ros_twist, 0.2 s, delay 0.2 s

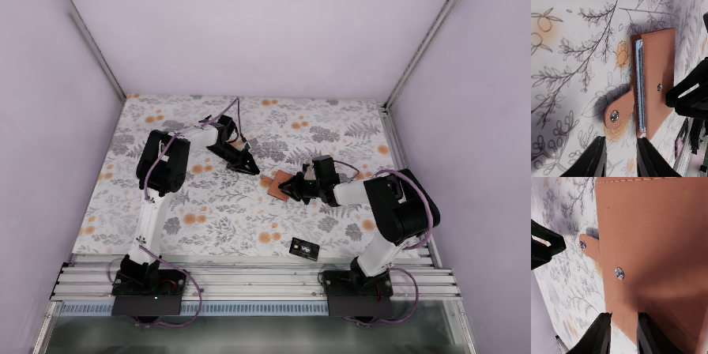R 308 -92 33, 30 72 -62, -27 -56 -78, 18. L 373 8 35, -27 -78 -57, -31 -49 81, 20. Camera -110 4 850, 49 -4 -87, 0 -100 4

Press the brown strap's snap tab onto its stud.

right_twist: {linear: {x: 0.000, y: -0.005, z: 0.001}, angular: {x: 0.01, y: 0.02, z: 0.00}}
right_gripper: {position: 0.004}
left_twist: {linear: {x: 0.000, y: 0.000, z: 0.000}, angular: {x: 0.00, y: 0.00, z: 0.00}}
left_gripper: {position: 0.021}
